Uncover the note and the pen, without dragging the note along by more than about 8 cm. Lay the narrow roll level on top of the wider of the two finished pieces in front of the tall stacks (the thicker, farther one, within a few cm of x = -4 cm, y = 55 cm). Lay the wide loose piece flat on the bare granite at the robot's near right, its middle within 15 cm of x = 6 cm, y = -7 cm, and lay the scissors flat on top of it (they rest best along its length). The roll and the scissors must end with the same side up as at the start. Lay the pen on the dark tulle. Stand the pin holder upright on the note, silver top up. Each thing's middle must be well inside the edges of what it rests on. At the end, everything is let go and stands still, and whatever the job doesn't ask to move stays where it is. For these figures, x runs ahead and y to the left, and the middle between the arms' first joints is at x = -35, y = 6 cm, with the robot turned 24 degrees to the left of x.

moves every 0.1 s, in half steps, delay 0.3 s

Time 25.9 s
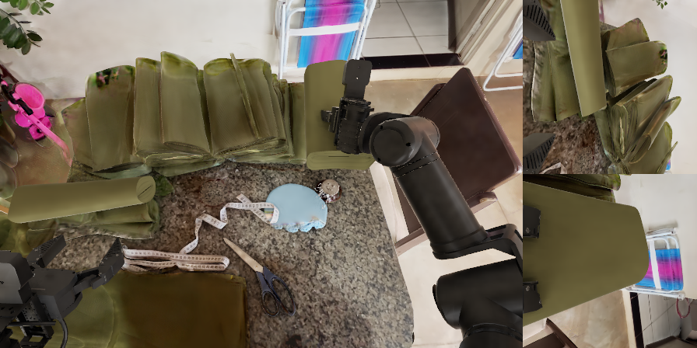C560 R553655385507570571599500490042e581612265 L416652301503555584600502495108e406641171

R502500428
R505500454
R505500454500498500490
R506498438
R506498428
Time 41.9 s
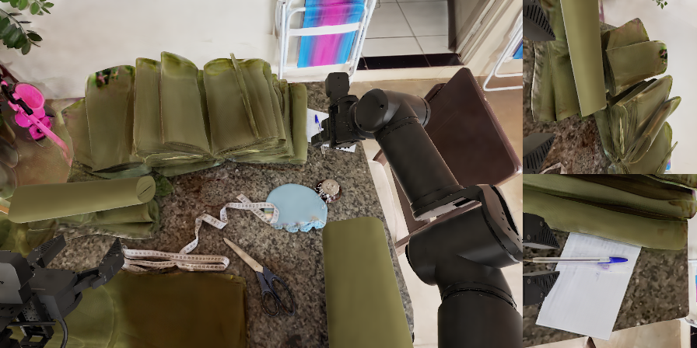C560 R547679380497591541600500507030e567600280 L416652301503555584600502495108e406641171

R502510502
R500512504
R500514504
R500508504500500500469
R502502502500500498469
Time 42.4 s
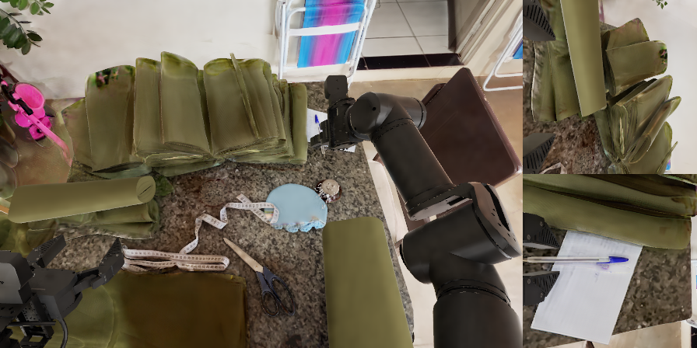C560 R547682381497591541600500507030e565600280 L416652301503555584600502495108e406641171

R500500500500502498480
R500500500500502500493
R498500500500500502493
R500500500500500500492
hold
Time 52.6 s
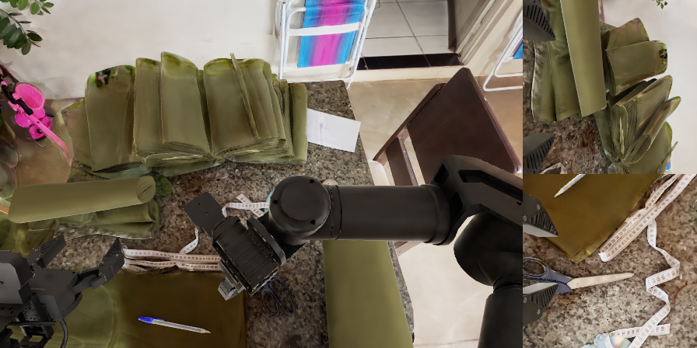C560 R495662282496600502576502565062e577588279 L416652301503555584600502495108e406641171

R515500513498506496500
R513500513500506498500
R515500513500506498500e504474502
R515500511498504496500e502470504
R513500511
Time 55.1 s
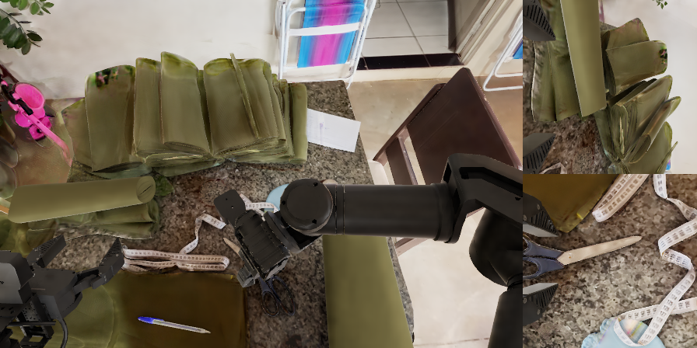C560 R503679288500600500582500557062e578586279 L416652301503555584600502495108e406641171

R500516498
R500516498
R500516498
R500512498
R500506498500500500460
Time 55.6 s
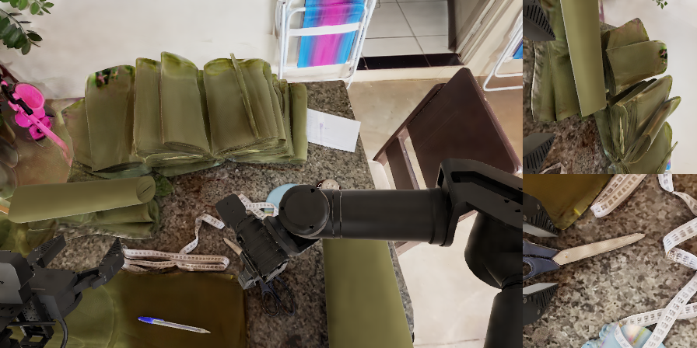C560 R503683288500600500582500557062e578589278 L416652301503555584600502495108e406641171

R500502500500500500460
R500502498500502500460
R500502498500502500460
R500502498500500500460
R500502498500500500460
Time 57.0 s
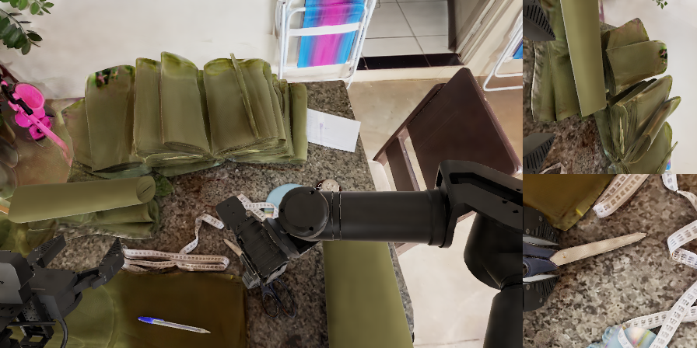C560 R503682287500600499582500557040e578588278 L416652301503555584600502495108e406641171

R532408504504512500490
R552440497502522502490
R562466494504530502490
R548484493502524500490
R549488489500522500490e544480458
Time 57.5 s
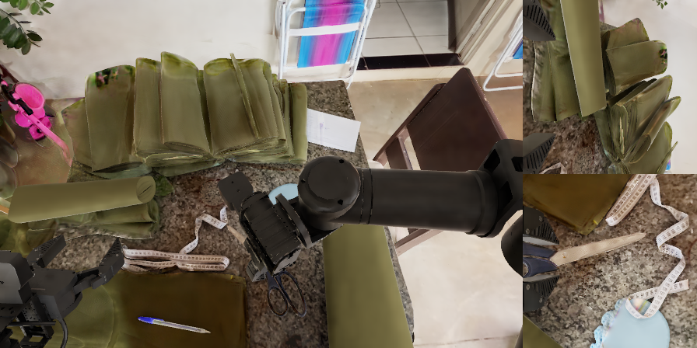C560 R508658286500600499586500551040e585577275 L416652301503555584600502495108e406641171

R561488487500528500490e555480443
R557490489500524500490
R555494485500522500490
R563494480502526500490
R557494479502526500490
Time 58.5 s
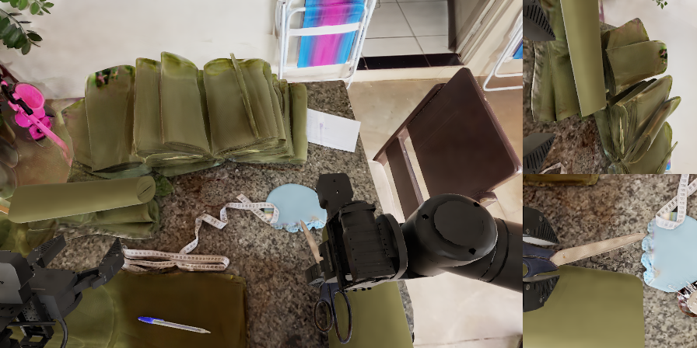C560 R537654279500600500600500509040e610574246 L416652301503555584600502495108e406641171

R554502469500520500490
R564502464500524500490
R539502476500514500490
R531520480500510500490
R533536480500512500490
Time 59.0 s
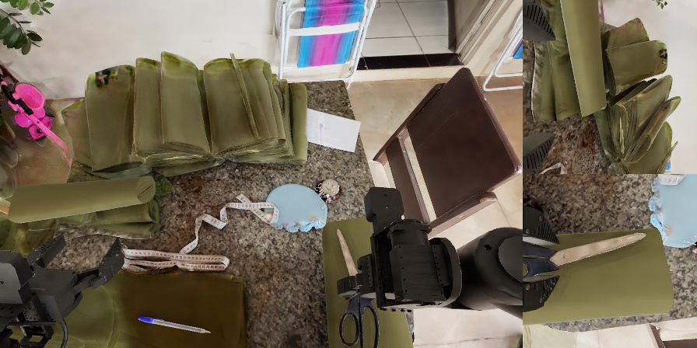C560 R551654272500600500600500492040e617575226 L416652301503555584600502495108e406641171

R533536476498514500490
R519520485498508500490
R506520494e500488498
R502526500e500488508
R502528498
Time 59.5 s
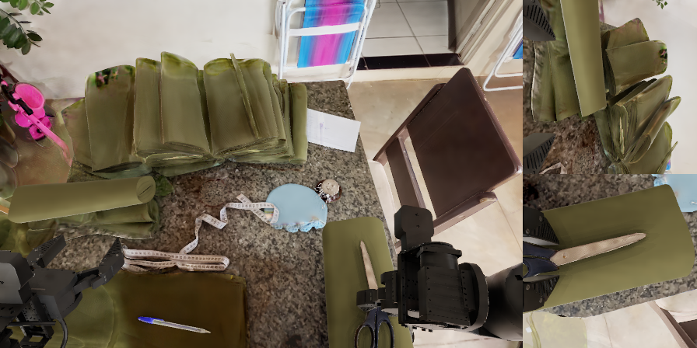C560 R559660267500600500598500482040e618575214 L416652301503555584600502495108e406641171

R500522498
R500516498
R500514500
R500514500
R500514500
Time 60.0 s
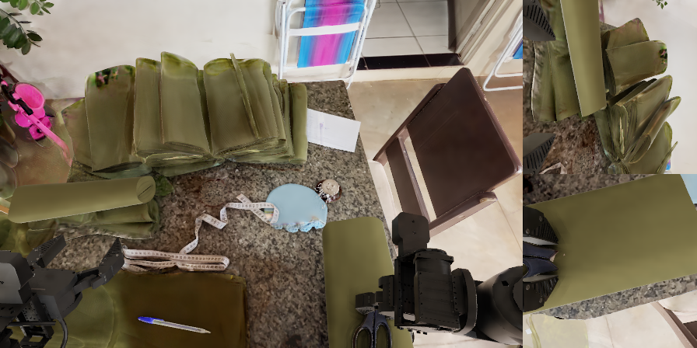C560 R560665267500600500598500481040e618574214 L416652301503555584600502495108e406641171

R500516500
R500510500
R500504500500500500520
R500500500500500500520
R500500500500500500518
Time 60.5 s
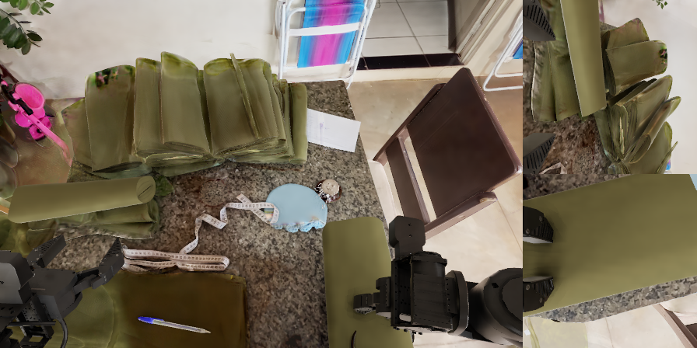C560 R560669267500600500598500481040e618575216 L416652301503555584600502495108e406641171

R500500500500500500508
hold
hold
hold
hold
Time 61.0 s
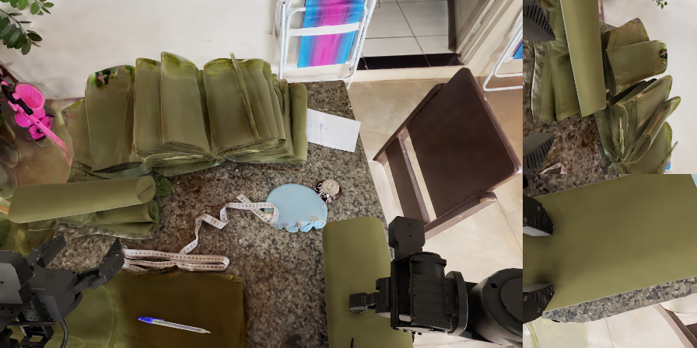C560 R560669267500600500598500481059e618575216 L416652301503555584600502495108e406641171

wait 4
R500470504
R499440510504500500500
R496418540512502499500
R493412558514504497500
R488444573518504495505
R486480577520502495505
R486496571518502495500
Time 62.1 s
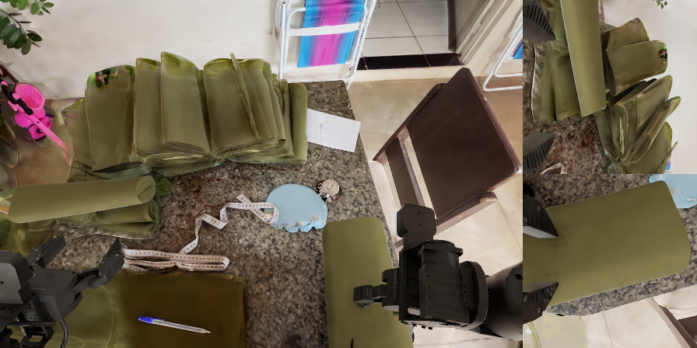C560 R560657270501600502598499480059e618574215 L416652301503555584600502495108e406641171

R489498547512502499500
R489502545510502499500
R490504564514504495500
R484504571516504495500
R487504543508502498500
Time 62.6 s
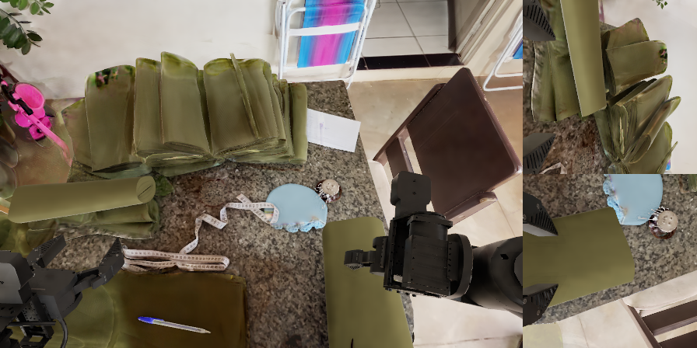C560 R557653287505598517597499477063e617574224 L416652301503555584600502495108e406641171

R490504541508502498507
R490504562514504497507
R486506569516502495505
R490504541508502496500
R490504541508502498500
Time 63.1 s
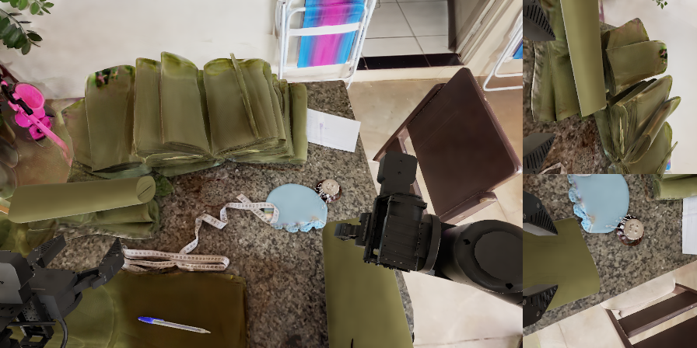C560 R554653302509596528596499473066e615575235 L416652301503555584600502495108e406641171

R490504562514504497500
R486506571516504495500
R489506543508502496500e484520529
R490512541508502498505e485524525
R491518554512504497505
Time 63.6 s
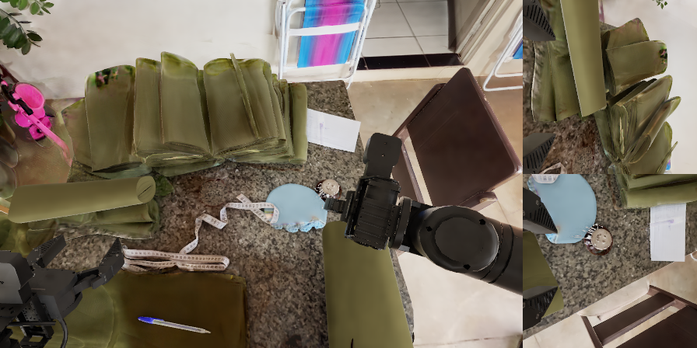C560 R552654318513591540596499470069e611577245 L416652301503555584600502495108e406641171

R487520553510502497500
R490518541508502498500
R494518534506502498500
R497518526504502498500
R497514522
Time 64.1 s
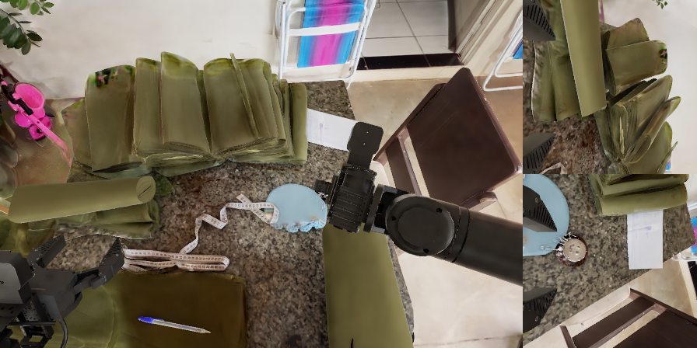C560 R549657331516586548595500468073e606581253 L416652301503555584600502495108e406641171

R497512516504500498500
R497510514
R497512510
R497508512502502500500
R497508512
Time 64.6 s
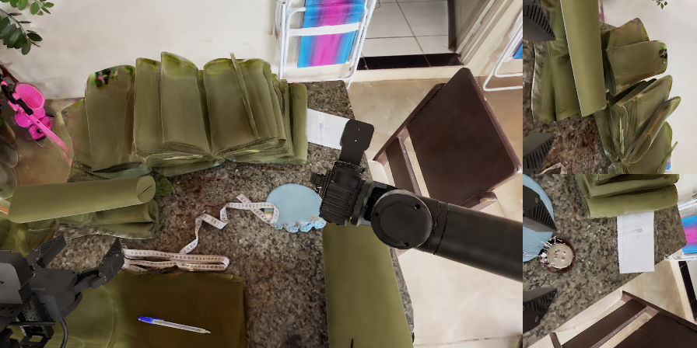C560 R548660337518584551595500467073e603584257 L416652301503555584600502495108e406641171

R497508510502500498500
R500504508
hold
hold
hold
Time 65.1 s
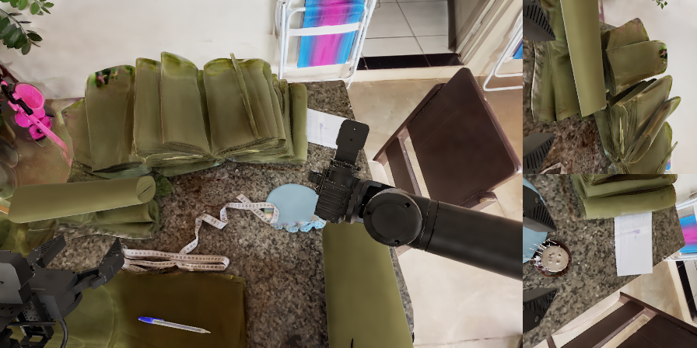C560 R547662339519583553594500467073e601585259 L416652301503555584600502495108e406641171

hold
R502526508
R503550514
R507560512
R505552512
R504536508
R504528504
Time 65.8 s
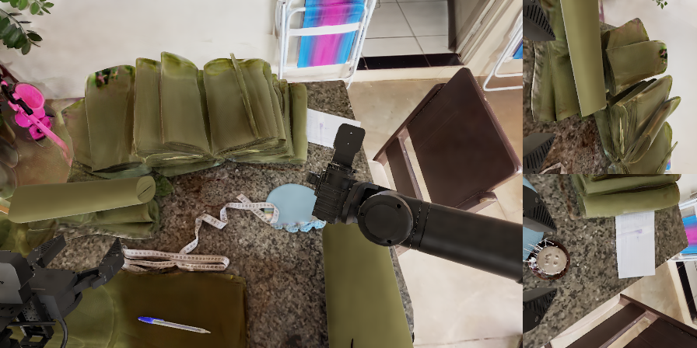C560 R548668342519583553594500467073e600587260 L416652301503555584600502495108e406641171

R504526506
R504524506
R502520504
R502514502
R502514502
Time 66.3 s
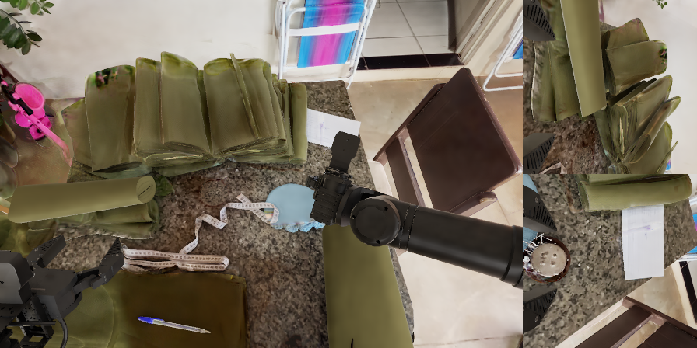C560 R548677344519583553594500467073e598590262 L416652301503555584600502495108e406641171

R502514504
R502514504
R502514504
R500508502500500502460
R500502500500500502460
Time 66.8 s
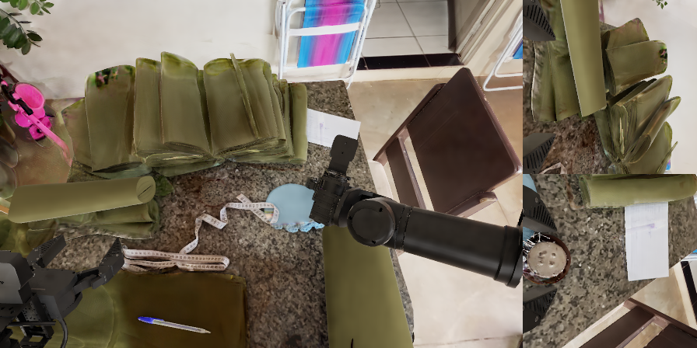C560 R549680345519583553594500467073e597591263 L416652301503555584600502495108e406641171

R502500500500500500460
R502500498500500500460
R502500498500502500460
R502500500500502500460
R502500500500500500460
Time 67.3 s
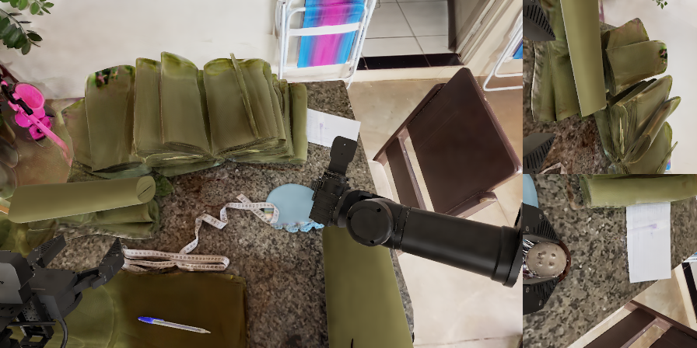C560 R549682346518583553594500467045e596592263 L416652301503555584600502495108e406641171

R500500498
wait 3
R506474504
R510446509
R513422523
R512416529
R515432547504496500490
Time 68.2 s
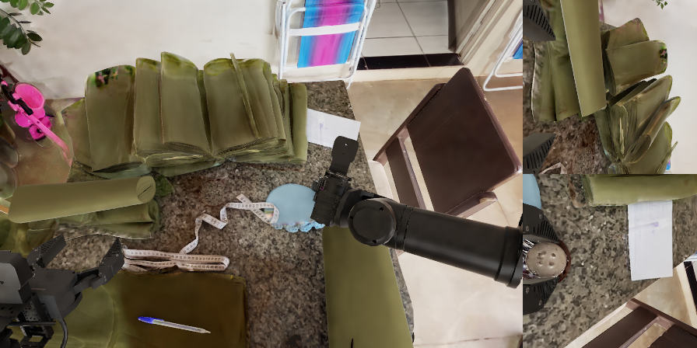C560 R550680345518584552594500467045e597591263 L416652301503555584600502495108e406641171

R514446565504490500490
R513464555502492500490
R509478561502492500490
R504492570502488500490
R510492577504490500490e474506527
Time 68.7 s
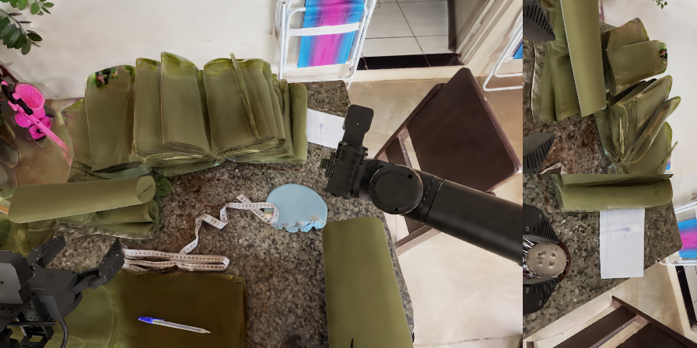C560 R553666353516583553596500471045e599584263 L416652301503555584600502495108e406641171

R510494577502488500490e470508528
R508498577500488500490
R508496575502490500490
R508496577502488500490
R510502575502488500490
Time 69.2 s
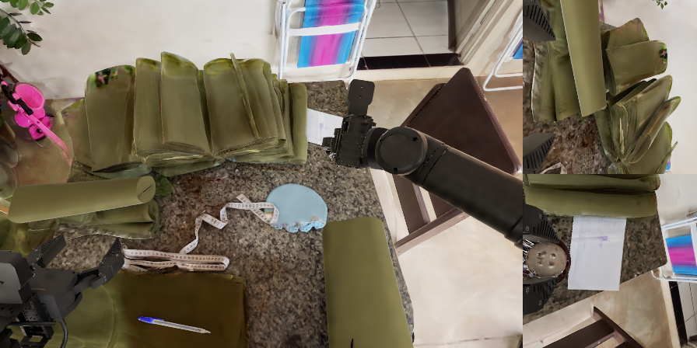C560 R555665370510583554598500482045e593584269 L416652301503555584600502495108e406641171

R510502573502488500490
R505520558502494498490
R503532546
R498540534
R501528522
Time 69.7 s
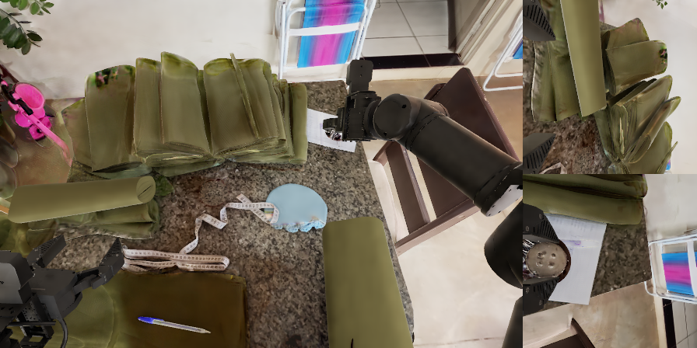C560 R557667388503583556600501494045e581584277 L416652301503555584600502495108e406641171

R501522516
R499520514
R497520512
R497516510
R498510508
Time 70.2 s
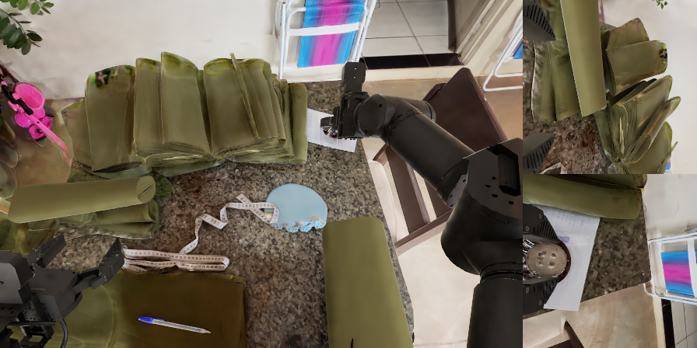C560 R557675394504583556600500494045e570587282 L416652301503555584600502495108e406641171

R500508506
R500510504
R498512504
R498512504
R498504504500498500531
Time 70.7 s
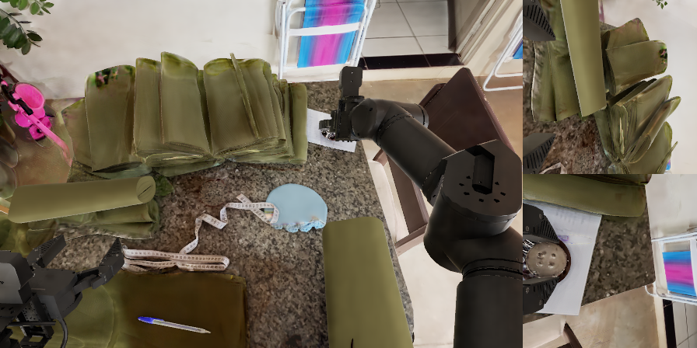C560 R557679395504583556600500493045e566590284 L416652301503555584600502495108e406641171

R500498504500498500530
R500498502500500500527
R498496502500500500512
R496496502
R496496504
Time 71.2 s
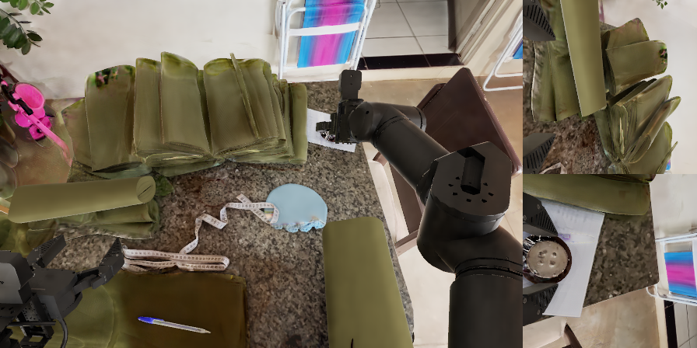C560 R557681396503583556600500494066e564591284 L416652301503555584600502495108e406641171

hold
hold
hold
hold
hold
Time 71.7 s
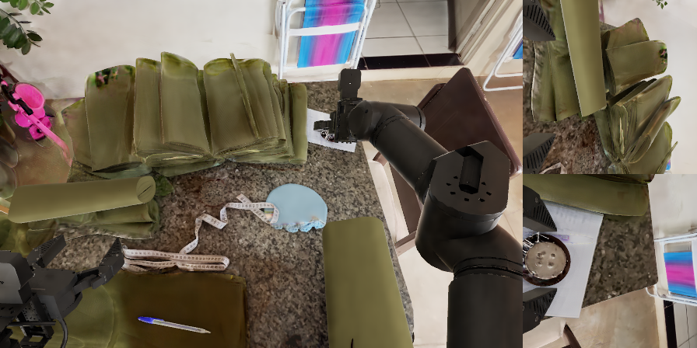C560 R557681396504583556600500494073e565590283 L416652301503555584600502495108e406641171

hold
R501472486
R504446472
R507418456502500502508
R505408442502500502508
R504410432502498502521
R504414424502498502518
R504426428502498500524
R506434438502500500516
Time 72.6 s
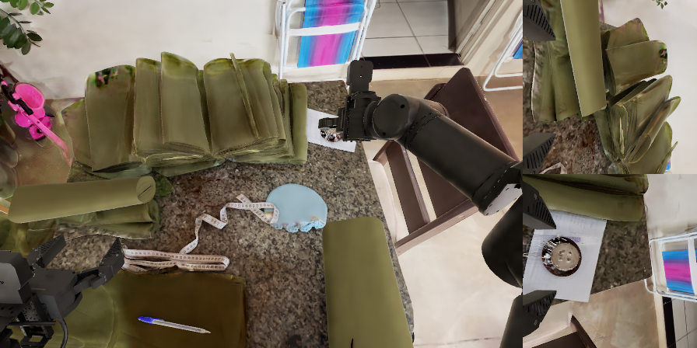C560 R558665385504583555600500493081e583583276 L416652301503555584600502495108e406641171

R502462466500500500510e528500472
R502484492e509508490
R500502500
R504502500
hold
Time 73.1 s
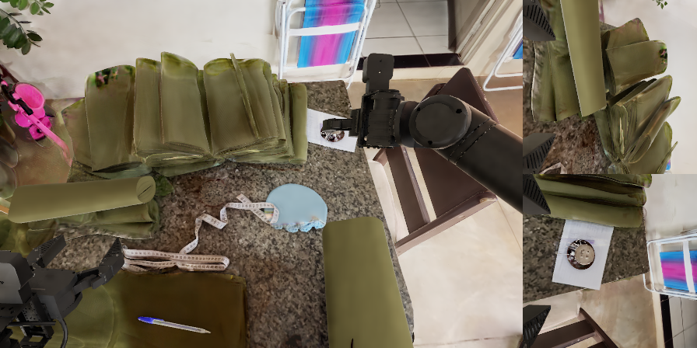C560 R559651371503583556600500494107e597578265 L416652301503555584600502495108e406641171

hold
hold
hold
hold
hold
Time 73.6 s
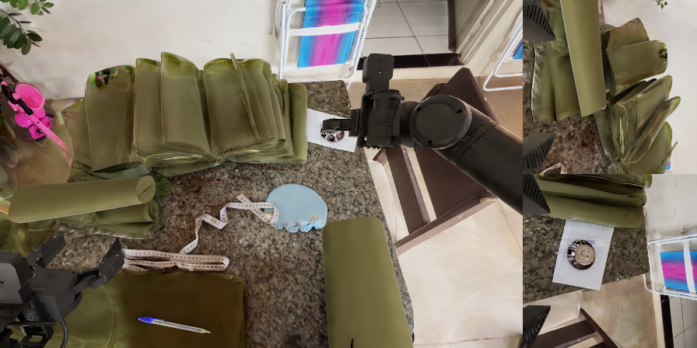C560 R559651371503583556600500494108e597579265 L416652301503555584600502495108e406641171

hold
hold
hold
hold
hold
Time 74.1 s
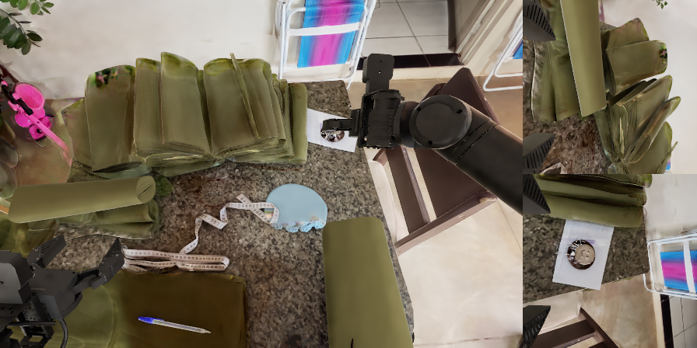C560 R559651371504583556600500494108e597579265 L416652301503555584600502495108e406641171

hold
hold
hold
hold
hold
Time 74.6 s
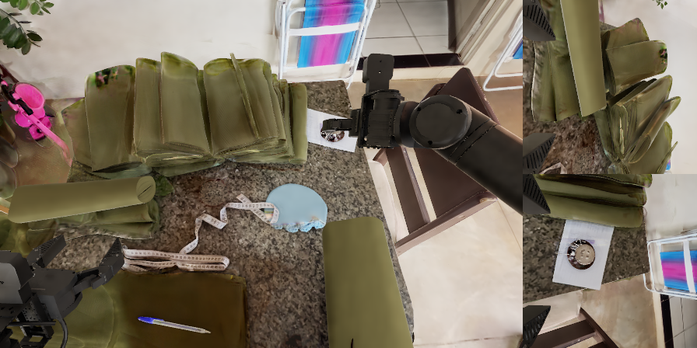C560 R559651371504583556600500494108e597579265 L416652301503555584600502495108e406641171

done
